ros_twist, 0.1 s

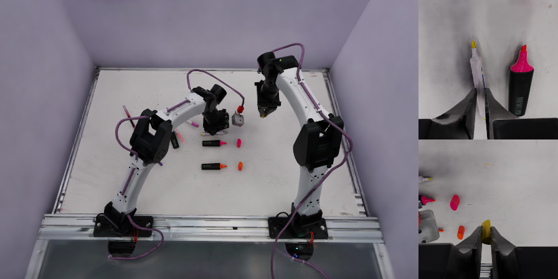R 386 -193 166, 20 1 -98, 1 -100 -1, 12. L 384 -11 24, 0 -36 -93, -100 1 0, 10. Camera -157 2 954, 48 1 -88, 1 -100 0

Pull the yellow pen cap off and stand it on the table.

right_twist: {linear: {x: 0.000, y: 0.000, z: 0.000}, angular: {x: 0.00, y: 0.00, z: 0.00}}
right_gripper: {position: 0.000}
left_twist: {linear: {x: -0.005, y: 0.000, z: 0.002}, angular: {x: 0.00, y: 0.00, z: 0.00}}
left_gripper: {position: 0.000}
